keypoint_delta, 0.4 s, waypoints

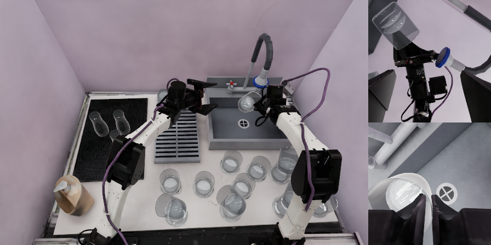R 344 767 632, 18 60 78, 73 45 -52, 6. L 130 692 625, 79 23 57, -10 -87 48, 85. Camera 934, 1 82 57, 100 -1 0

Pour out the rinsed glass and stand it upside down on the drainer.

R501501500503503496494497503 L500497500499493501500502498
